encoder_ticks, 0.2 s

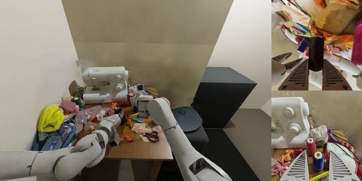R joints -33 2 -27 -105 33 -59 -43, 683 9 150, 82 10 -56, 11 -99 0, 70. L joints 12 67 93 -136 106 32 -61, 537 128 140, 90 -12 -42, -7 92 -40, 47. Base. Camera 50 23 661, 82 -1 -57, 0 -100 2
1670,2066,1739,856,2428,1375,1562,70,2180,2809,3109,505,3259,2408,1354,47,0,0,2048

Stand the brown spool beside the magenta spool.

1670,2066,1739,856,2428,1375,1562,71,2206,2810,3128,518,3354,2408,1345,42,0,0,2048
